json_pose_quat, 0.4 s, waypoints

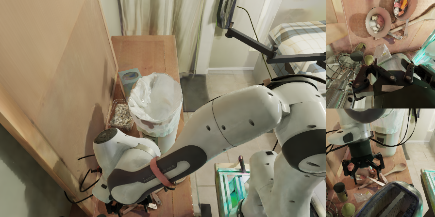R 448 40 111, -16 27 -95, -97 -24 9, 85. Camera 337 303 941, 2 -67 -74, -100 -3 0
{"arm": {"position": [0.448, 0.040, 0.111], "rotation": [0.058, -0.774, 0.613, 0.147], "gripper": 0.085}}

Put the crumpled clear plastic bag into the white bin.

{"arm": {"position": [0.453, 0.048, 0.091], "rotation": [0.066, -0.787, 0.596, 0.148], "gripper": 0.084}}
